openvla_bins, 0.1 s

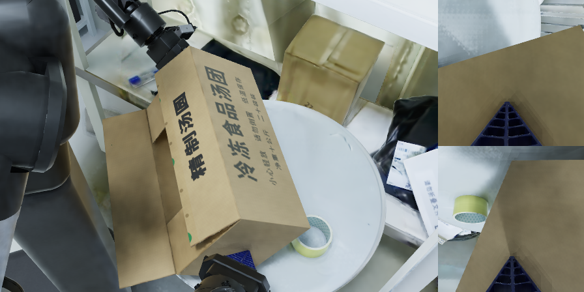R 53 208 836, 29 -13 95, -90 -36 23, 0. L -55 -157 1105, 70 69 18, 52 -32 -79, 0. Camera 958, 0 -60 -80

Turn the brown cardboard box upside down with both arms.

128 127 126 127 134 115 0 128 127 127 137 138 128 0
